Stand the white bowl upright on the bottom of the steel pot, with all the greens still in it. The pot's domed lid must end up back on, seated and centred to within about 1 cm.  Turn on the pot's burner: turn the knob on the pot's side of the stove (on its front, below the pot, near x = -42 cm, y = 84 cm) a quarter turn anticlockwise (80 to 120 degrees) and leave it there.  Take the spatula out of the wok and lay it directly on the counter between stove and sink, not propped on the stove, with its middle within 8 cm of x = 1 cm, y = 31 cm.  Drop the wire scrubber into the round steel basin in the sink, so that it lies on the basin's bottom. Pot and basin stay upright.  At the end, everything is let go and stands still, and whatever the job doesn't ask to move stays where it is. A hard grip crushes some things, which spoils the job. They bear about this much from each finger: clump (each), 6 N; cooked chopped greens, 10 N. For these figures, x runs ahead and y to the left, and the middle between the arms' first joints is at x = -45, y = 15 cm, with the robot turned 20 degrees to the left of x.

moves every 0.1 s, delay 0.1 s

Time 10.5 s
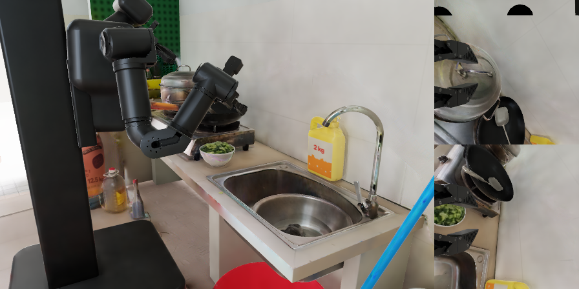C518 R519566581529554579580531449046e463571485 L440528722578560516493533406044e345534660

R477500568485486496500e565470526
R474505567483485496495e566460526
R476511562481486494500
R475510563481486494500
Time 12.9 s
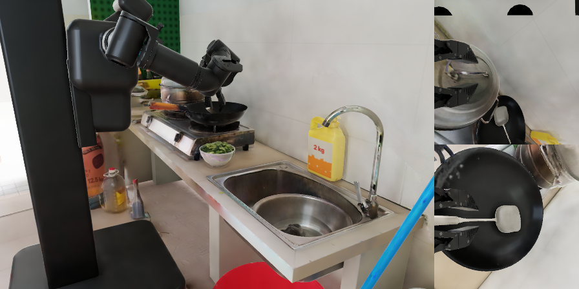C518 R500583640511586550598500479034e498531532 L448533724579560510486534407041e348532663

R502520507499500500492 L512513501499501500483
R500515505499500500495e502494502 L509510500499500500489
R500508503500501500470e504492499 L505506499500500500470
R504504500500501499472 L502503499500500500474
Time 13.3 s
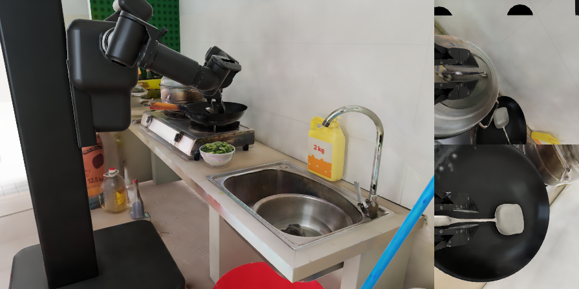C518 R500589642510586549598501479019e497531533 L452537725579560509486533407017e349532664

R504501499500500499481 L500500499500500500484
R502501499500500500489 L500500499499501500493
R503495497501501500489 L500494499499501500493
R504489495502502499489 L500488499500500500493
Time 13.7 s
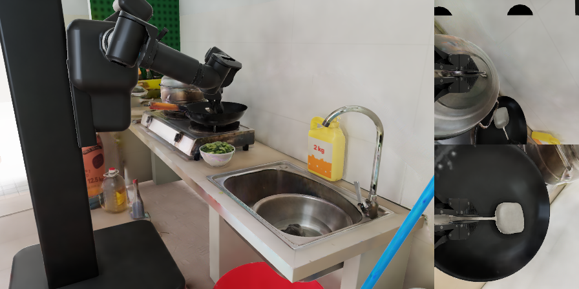C518 R500589642510586550598500479011e498530532 L452537725579560509485533407008e349532664

R506473490506504498490 L506477490500501500493
R507460486509505498490e513500472 L512467482501503499493
R518457472511509497490e514505456 L524477463501508499493
R528460460511512495490 L532492449501509499493
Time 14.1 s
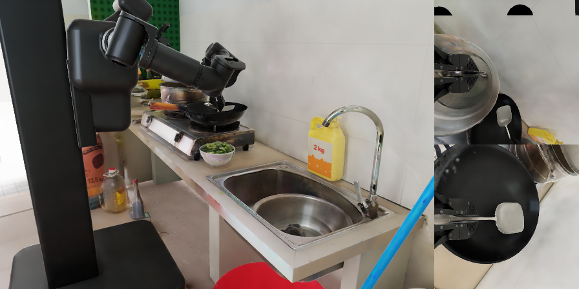C518 R505575635518580557595499470011e502532520 L457529717580560505481532407008e351529666

R533477449510513496490 L536501441501511500493
R535490444508514497490 L535500441501511500493
R537499441507515497490 L535500442501510500493
R536500442507515496490e486519439 L535500442501511500493
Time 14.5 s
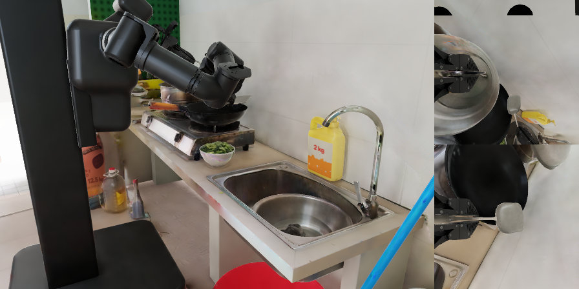C518 R518569616533572561589499454011e504536499 L471530697580560495470532410008e353527668

R532508440505515497490e480517440 L535500442501511500493
R529514439505515498490 L535501443501510500493
R525522438504514498490 L534501443501510500493
R521528439502513499490 L534501443501511500493
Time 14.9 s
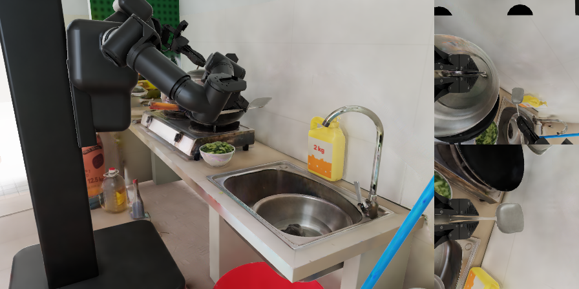C518 R533573589551564558575500434011e495541472 L488531669578560482456532416008e359515673

R515536441500512500490 L529517452501512500493
R513539442500511500490e469497456 L524534462501512500493
R508544444499510501490e469496461 L510548482499508502493
R507546444499511502490 L500549497499506502493
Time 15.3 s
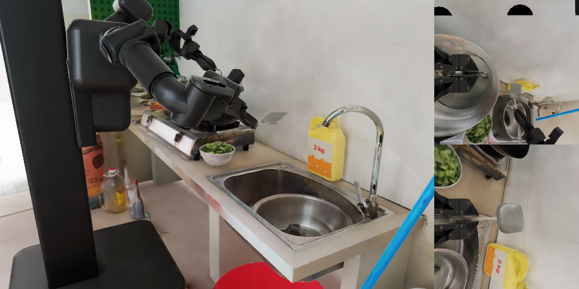C518 R540587566560563549563500423011e485539453 L498541653574560470443534425008e365501676

R505541452499509502490 L497535506
R505536457499508501490 L496521505
R504523471499505501490 L499506503
R502516481499503501490
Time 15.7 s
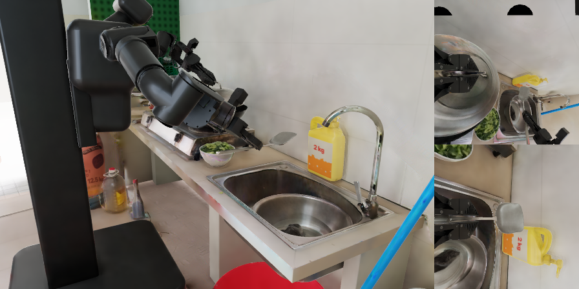C518 R542601550564565542555500416011e478536445 L496552655573561468441532426008e366502676

R502505493e494502497 L501497500
R501502497e496503499 L501497500
L501497500
L501497500
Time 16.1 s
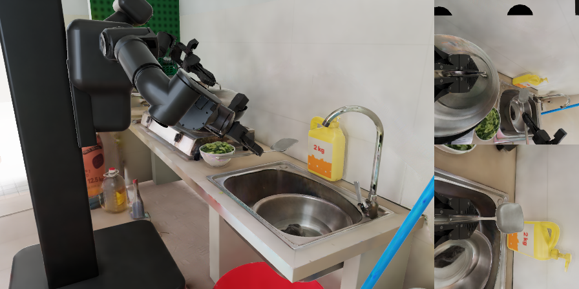C518 R543603548564565541554500416011e477535443 L496552655573561468441532426008e365502676

R502498501 L501498500
R502498501
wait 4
L499505501
L498511501
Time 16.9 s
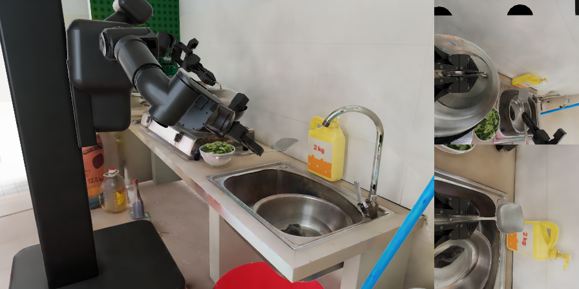C518 R543602548564565541553500415011e477536443 L496552655573560468441533427008e365503676

L497520502
L497526502501500500493
L497522502
L497516501
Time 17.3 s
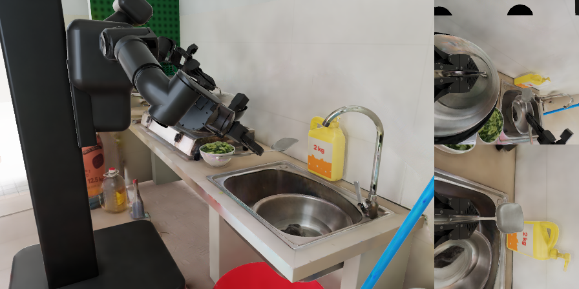C518 R543602548564565541553500415011e477536443 L496560656573560469441534427008e365504676

L499507500500500501530
L499503500500500501530
L500495499500500500525
L500491499500500501510
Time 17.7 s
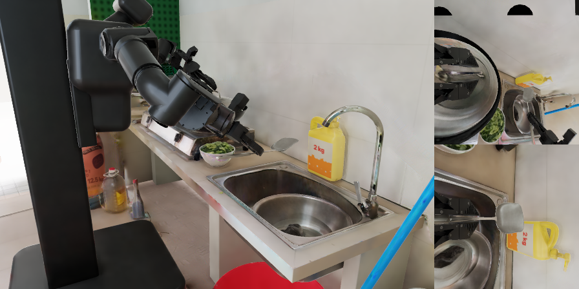C518 R543602548564565541553500415011e477536443 L496560656574560469441534427031e366503676

L500482489503501502500
L499475480506502504500
L491486458513507508500
L483503444520510511500
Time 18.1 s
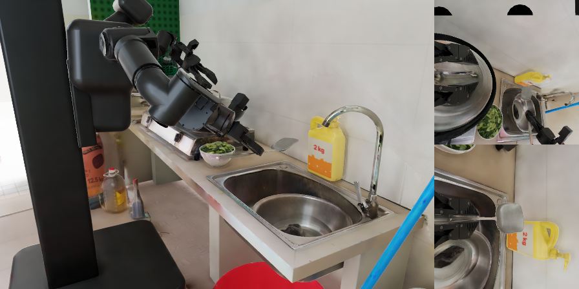C518 R543602548564565541553500415011e477536443 L495552648569567473437537432037e370495675

L478512436522511513492
L478513437522511513492
L478517438522511513491
L478520440522510513494
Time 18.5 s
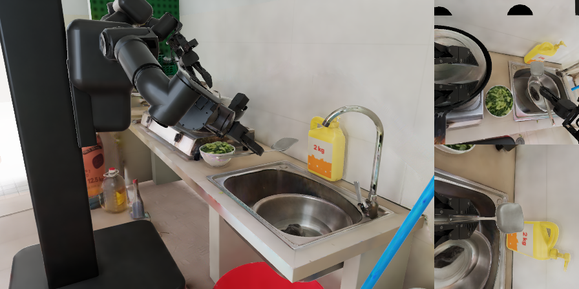C518 R543602548564565541553500415011e477536443 L489556625554583485423541451030e385474670

L480528444520510512493
L482533447518509510495
L484545457514507508494
L488552464510506506495
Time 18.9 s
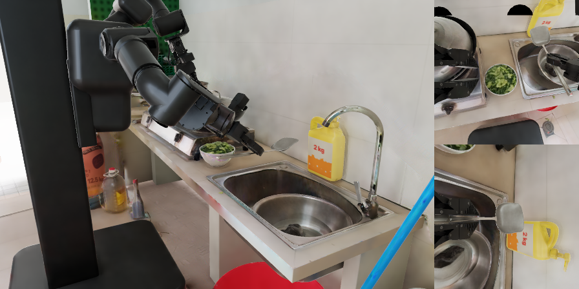C518 R543602548564564541553500415011e477536443 L482567602540592503412539472023e416457650

L489560475505502505495
L492563482502501503500
L490559490501500503500
L490551492e531552502
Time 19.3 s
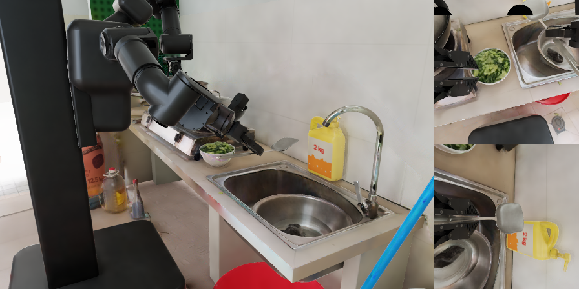C518 R543602548564564541553500415011e477536443 L479593590537593508410538478018e440467638

L494535496e520545509
L494524496
L498511500
L497505503e501507503
